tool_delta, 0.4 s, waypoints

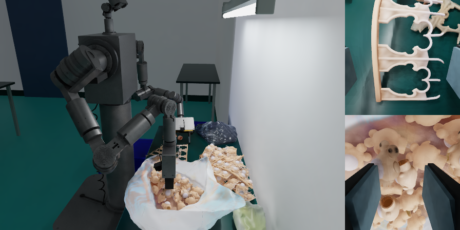R -11 547 797, 0 100 0, 2 0 100, 34. L 59 675 1392, 5 68 -73, -100 -2 -9, 73. Camera 715, 0 34 94, 100 0 0

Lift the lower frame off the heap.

R454547429499496491498 L574497463501500515499
